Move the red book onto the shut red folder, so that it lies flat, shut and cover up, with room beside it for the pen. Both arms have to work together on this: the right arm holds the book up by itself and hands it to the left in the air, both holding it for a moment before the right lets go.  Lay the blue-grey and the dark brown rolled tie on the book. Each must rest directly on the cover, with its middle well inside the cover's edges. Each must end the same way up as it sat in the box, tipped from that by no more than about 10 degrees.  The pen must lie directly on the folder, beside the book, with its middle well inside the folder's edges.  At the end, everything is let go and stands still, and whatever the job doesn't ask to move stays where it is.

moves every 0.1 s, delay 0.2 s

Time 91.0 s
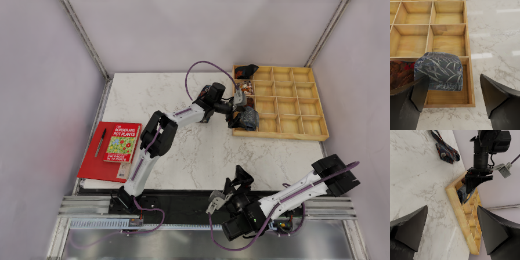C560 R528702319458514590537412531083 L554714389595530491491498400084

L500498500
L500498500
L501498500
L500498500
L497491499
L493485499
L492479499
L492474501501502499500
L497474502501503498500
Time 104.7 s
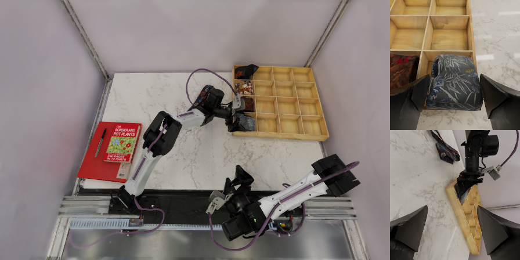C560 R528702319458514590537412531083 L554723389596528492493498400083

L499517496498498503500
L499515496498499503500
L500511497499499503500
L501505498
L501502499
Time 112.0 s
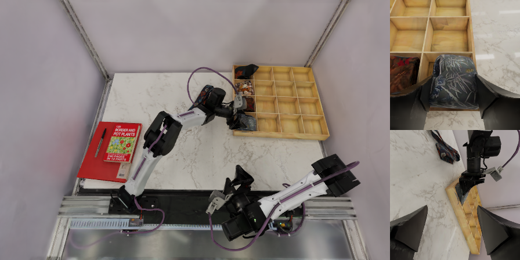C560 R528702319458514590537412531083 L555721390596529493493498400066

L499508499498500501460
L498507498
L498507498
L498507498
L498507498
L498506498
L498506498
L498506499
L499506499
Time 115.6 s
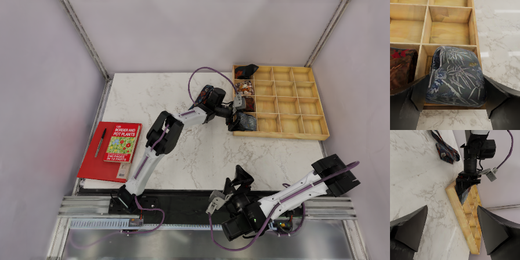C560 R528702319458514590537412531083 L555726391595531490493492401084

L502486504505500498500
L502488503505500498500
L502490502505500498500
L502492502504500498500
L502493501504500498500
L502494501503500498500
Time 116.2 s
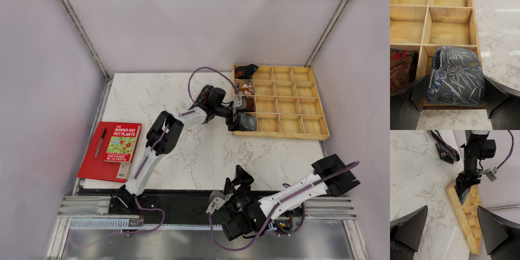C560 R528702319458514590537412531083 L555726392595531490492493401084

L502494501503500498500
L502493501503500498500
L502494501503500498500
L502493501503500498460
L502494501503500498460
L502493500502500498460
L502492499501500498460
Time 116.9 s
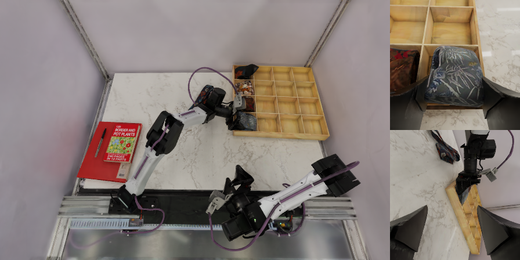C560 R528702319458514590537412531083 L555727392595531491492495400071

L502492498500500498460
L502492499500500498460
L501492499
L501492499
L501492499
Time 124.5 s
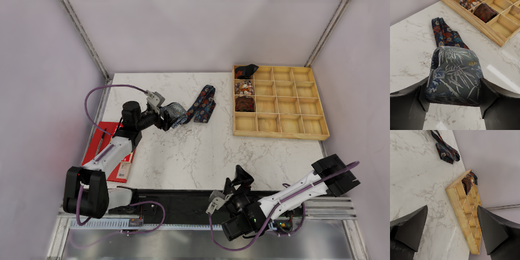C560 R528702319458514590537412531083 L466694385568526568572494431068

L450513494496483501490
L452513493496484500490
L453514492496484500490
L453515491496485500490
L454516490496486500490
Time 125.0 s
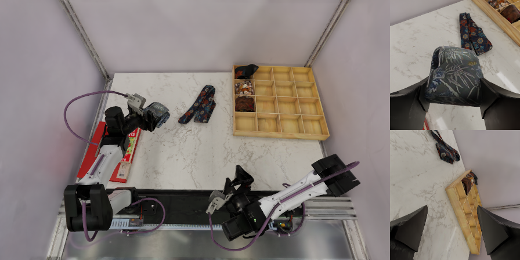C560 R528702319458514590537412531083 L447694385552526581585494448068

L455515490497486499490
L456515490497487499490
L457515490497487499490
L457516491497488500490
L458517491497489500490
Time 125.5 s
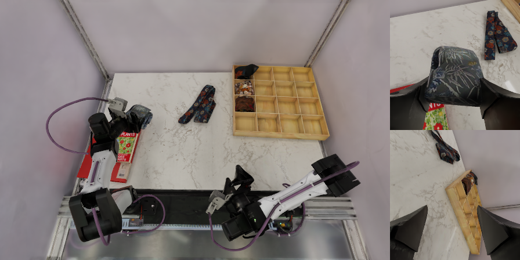C560 R528702319458514590537412531083 L430696383536527589593492465068

L461522492497491500490
L463526493497492500490
L470534495497495500490
L476533497499497501490
L486524499
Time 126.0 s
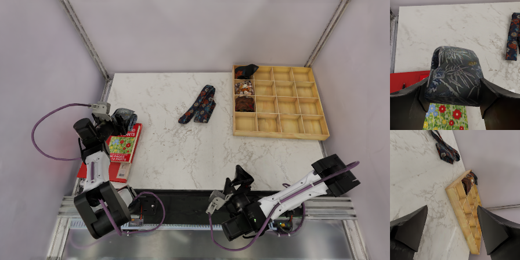C560 R528702319458514590537412531083 L413699381522529593598489481068

L491519501502501503490
L494516501503502504490
L495518501503501504490
L496519499501501503490
L497516499501501503490
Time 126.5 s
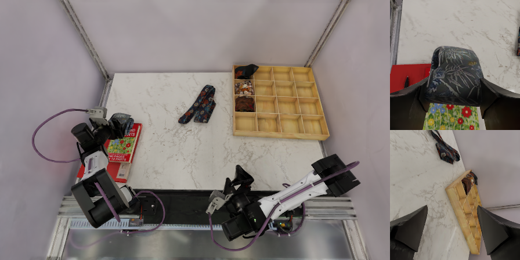C560 R528702319458514590537412531083 L408707381520530593598488483068

L497513500502501503490
L497515499502500503490
L498517498
L498516498
L497512499
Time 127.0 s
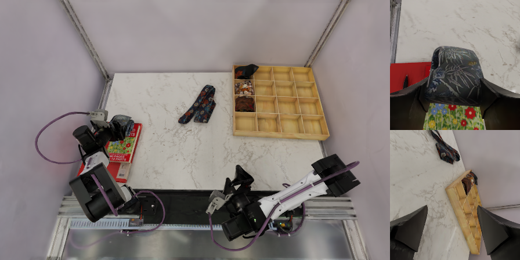C560 R528702319458514590537412531083 L407711381520530593598488483068

L497509499
L498508499
L499507498
L499508497
L500509497
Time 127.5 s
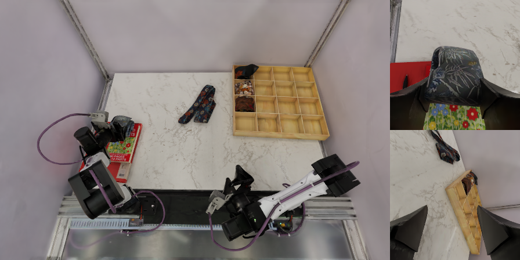C560 R528702319458514590537412531083 L407712382520529594598489483068

L500508497
L499505499
hold
hold
hold
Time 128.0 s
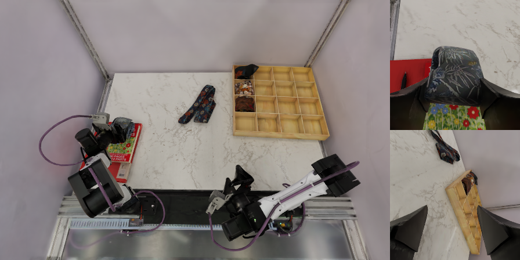C560 R528702319458514590537412531083 L407715381520530593598490483068

hold
hold
hold
L501500500499500500517
L501500500499500500517
L501500500499500500517
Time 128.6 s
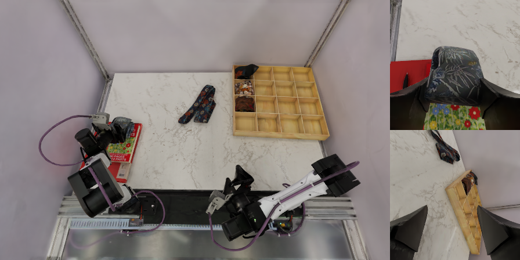C560 R528702319458514590537412531083 L407714381519529594598491483068

hold
hold
hold
hold
L498491497
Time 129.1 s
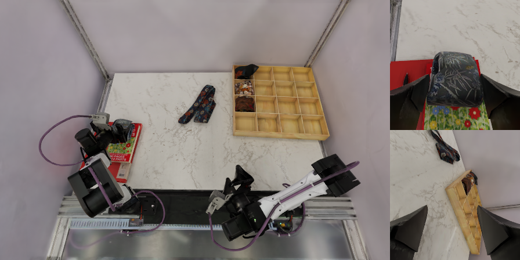C560 R528702319458514590537412531083 L407715381520529594598491482084

L497481495
L497471494
L497465495
L499466495
L501469495498501497500
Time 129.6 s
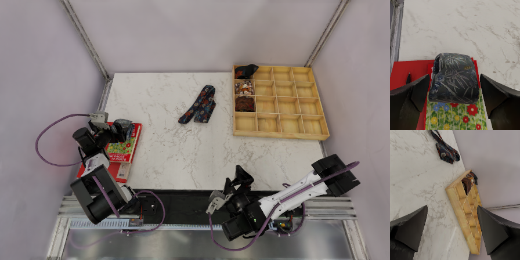C560 R528702319458514590537412531083 L406709380519529594598492483084

L502469495498501497500
L502468496498501497500
L516477500498504497500
L530487505498507497500
L542496509498510497500
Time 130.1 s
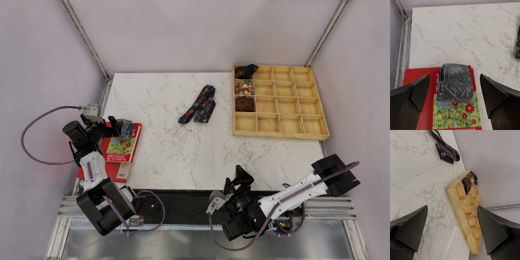C560 R528702319458514590537412531083 L406695379518528594598493483084

L547499512498510497500
L543498514499508498500
L539497515500506498500
L538497517501506498500
L536497519502505499500
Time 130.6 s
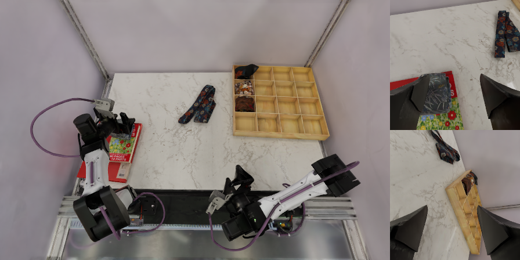C560 R528702319458514590537412531083 L422693382533529590594492468084

L536497522502505499500
L536498523503505499500
L536496524504506499500
L537492526505506499500
L537489527506506499500
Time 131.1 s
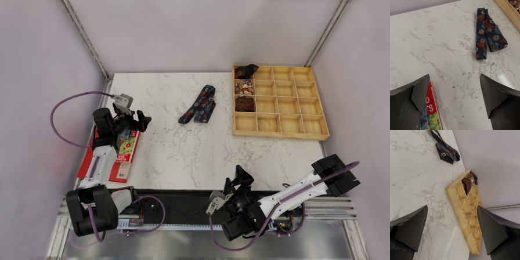C560 R528702319458514590537412531083 L441696386547531583588490454084

L539488527506506499500
L540489526506506499500
L540490525506506499500
L541492524506506498500
L542493523506506498500
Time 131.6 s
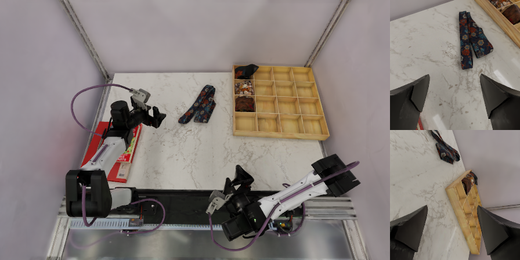C560 R528702319458514590537412531083 L456696391557530577582490443084

L542493523506506498500
L544492522506507498500
L544492522506507498500
L544492521506507497500
L545494521506507497500
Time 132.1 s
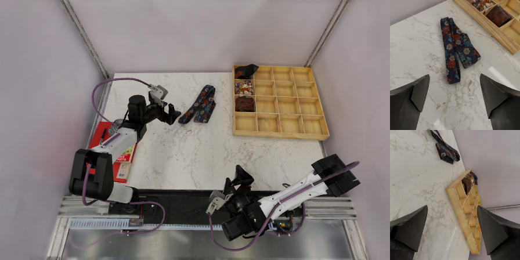C560 R528702319458514590537412531083 L473698396566529569574491433084

L546495520505507497500
L546495520505508497500
L547494520505508497500
L547495519505508497500
L548496518505509497500
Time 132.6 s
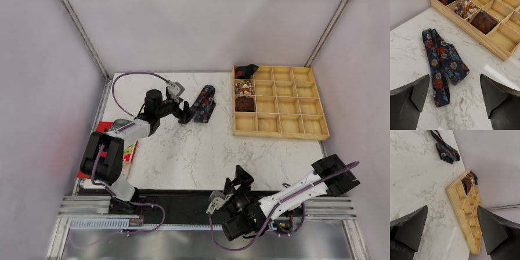C560 R528702319458514590537412531083 L490700401575527560564492424084

L549497516504510497500
L550498515504510497500
L550498514504511497500
L551499512504512497500
L551501511503512498500
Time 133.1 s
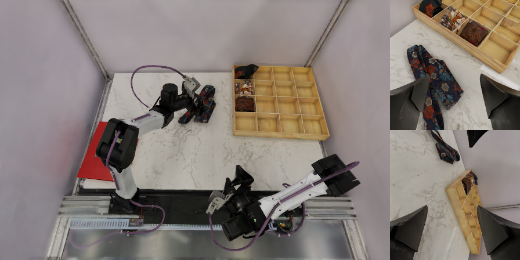C560 R528702319458514590537412531083 L507701407582525552555493417084

L550502511503512498500
L550505510502512499500
L550508508501513499500
L549511507501512500500
L543514505500511500500
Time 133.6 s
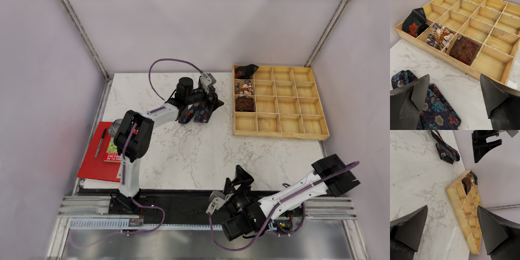C560 R528702319458514590537412531083 L525701412588521542543495410084

L538515503500510501500
L533515502499510501500
L531515503499509501500
L530515502499509500500
L531517501499509501500
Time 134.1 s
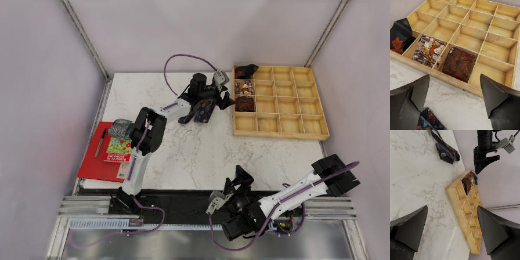C560 R528702319458514590537412531083 L539704416593520531533496406084

L529517500499508501500
L527516499499508501500
L523515497499507501500
L517512496499505501500
L514511496499504501500
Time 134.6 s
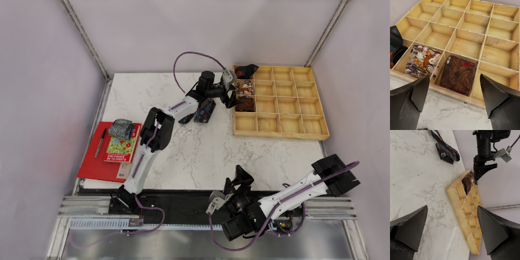C560 R528702319458514590537412531083 L549707418595520524524497403084

L513511496499504500500
L515510497499504500500
L516511497499504500500
L516512497499504501500
L515512496499504501500
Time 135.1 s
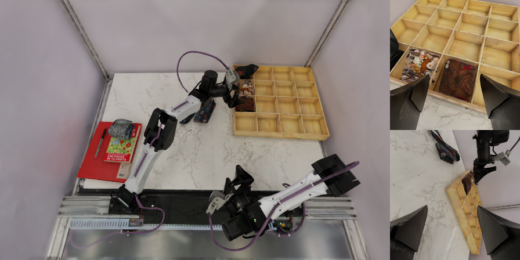C560 R528702319458514590537412531083 L552708419596520521522497402084

L512511495499504500500
L509510494499503500500
L507509494499503500500
L506508495
L506508495
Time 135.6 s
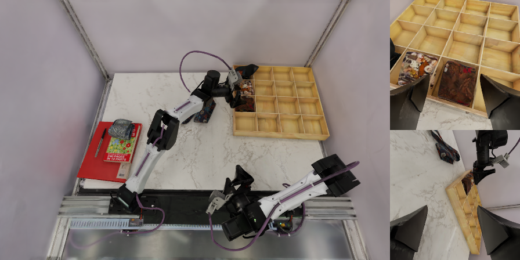C560 R528702319458514590537412531083 L554709420596520519520498402084

L506508495
L506507496
L505504497
L503499498
L501496500
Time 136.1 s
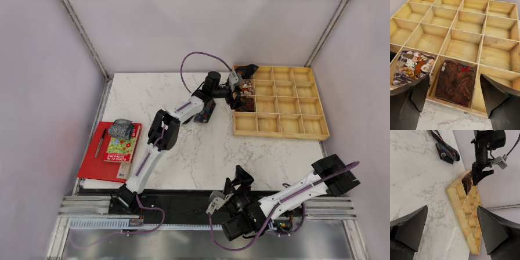C560 R528702319458514590537412531083 L555712418596521517518496402084

L499496501
L499496502
L499496502
L499496502
L499497502
L499497501
L499498501
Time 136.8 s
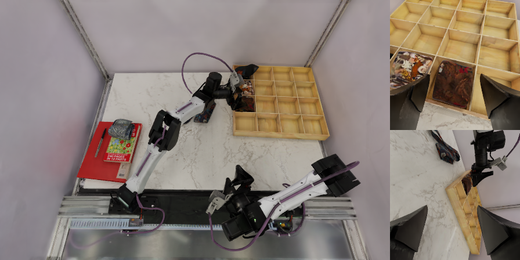C560 R528702319458514590537412531083 L556712418597520516518496402084

L499498501
L499498501
L499498501
L499498501
L499498501
L499498501
L499498501
L499498501
L499498501
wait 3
L502502499500502500500
L504505499500504500500
L507507499500505500500
L508514498499507501500
L506529496497506503500
L504540495494506505500
L501545495494504505500
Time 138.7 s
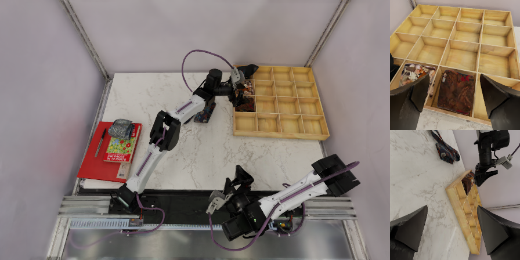C560 R528702319458514590537412531083 L558706419598515514514501401084

L500541496495503504500
L499537496496502503500
L500535496496502503500
L499537496496502503500
L499538497496501503500
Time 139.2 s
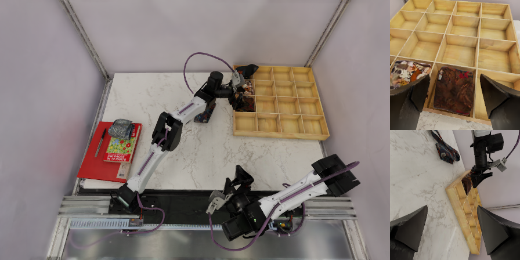C560 R528702319458514590537412531083 L559712418598517511511500401084

L499538497496501503500
L499536497496501503500
L499536498496501503500
L499537497496501503500
L499534497496501503500
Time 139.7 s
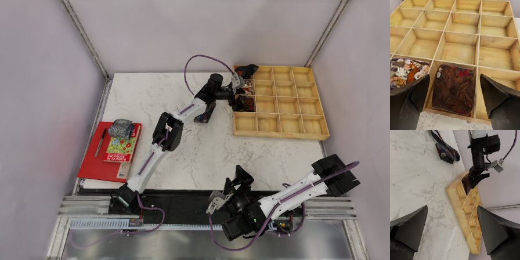C560 R528702319458514590537412531083 L559716418598517510510500401084

L499531497496501503500
L498529497496501503500
L498528497496501503500
L499528496496501503500
L499528496496501503500
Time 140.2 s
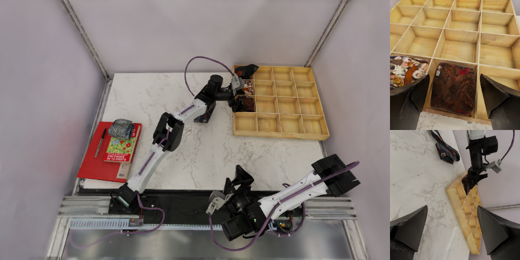C560 R528702319458514590537412531083 L559717418598517510510500401084

L499526496496501503500
L498520497497500503500
L499509499
hold
L500495501
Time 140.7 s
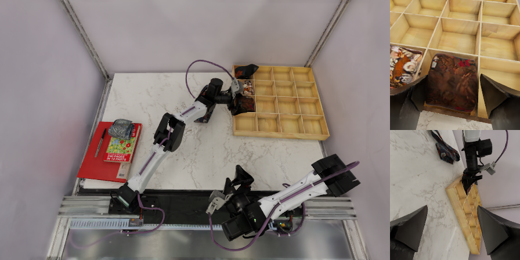C560 R528702319458514590537412531083 L558726417598520509510496401084

L500495501
L500495501
L500495501
L500496501
L500495501
L500495501
L500495501
L500495501
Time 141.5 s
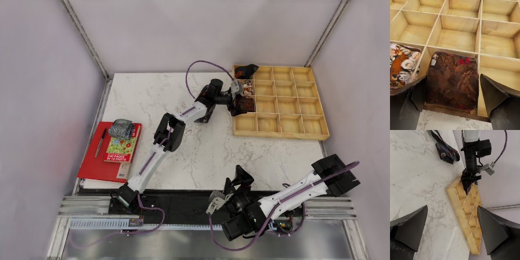C560 R528702319458514590537412531083 L558726417597521508509496401084

L500494501
L501493502
L501492503
L501492503
L500495503
hold
L500502500
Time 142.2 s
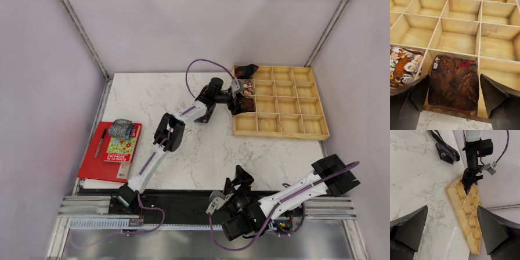C560 R528702319458514590537412531083 L559724417598520509509497401084

hold
hold
L500502501500500500460
L500501501500500500460
L500501501500500500460
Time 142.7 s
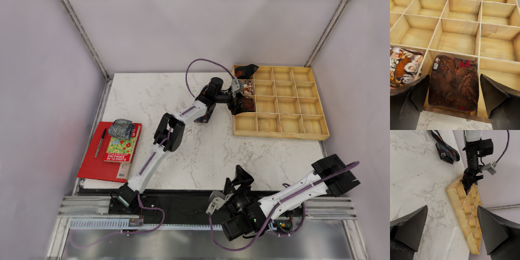C560 R528702319458514590537412531083 L559724417598520509509497401079

L500501500500500499460
L500501500500500499460
L500502500500500499460
hold
hold
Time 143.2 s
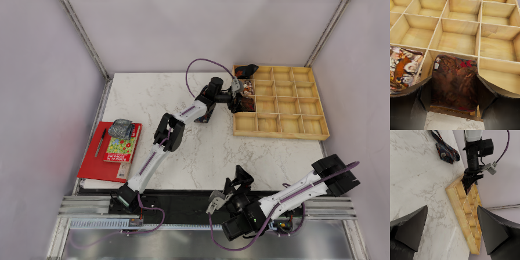C560 R528702319458514590537412531083 L559723417598520509509496401065

L501502500
L500503499
L500504499
L500505499
L500505499
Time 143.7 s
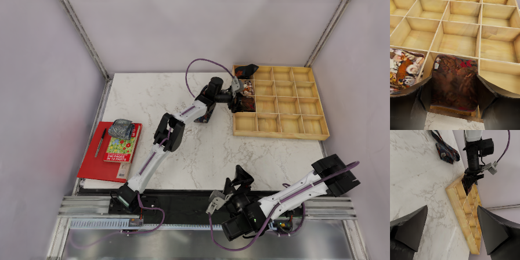C560 R528702319458514590537412531083 L559723418598519509510498400065

L499505499
L499504499
L500502499
hold
hold
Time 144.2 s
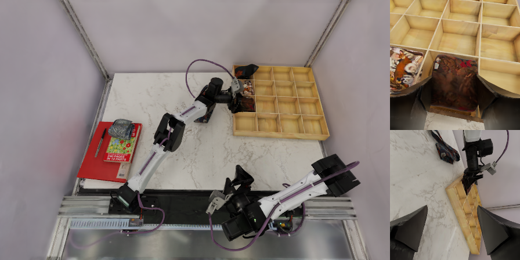C560 R528702319458514590537412531083 L559724418598519509510497401065

L501493501
L501486502
L502478502
L502470502
L501463501
L499461500
L497456498501498500490
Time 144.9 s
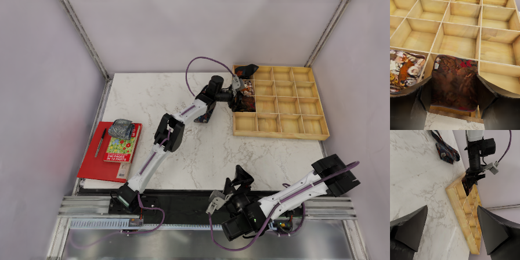C560 R528702319458514590537412531083 L559720418598520509510496401065

L494452496
L492442495501496500490
L490426496503494499490
L492427498505495498490
L494436498505496497490
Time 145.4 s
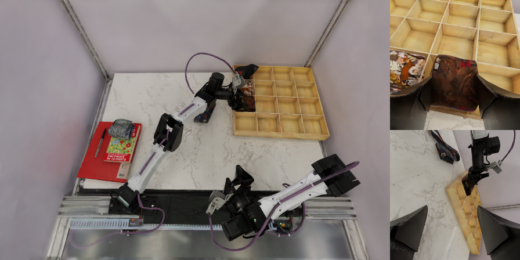C560 R528702319458514590537412531083 L558717418597523509511493401065

L496453499504497497490
L497469500502497499490
L497475500
L496473501502498499490
L497472501503498498490
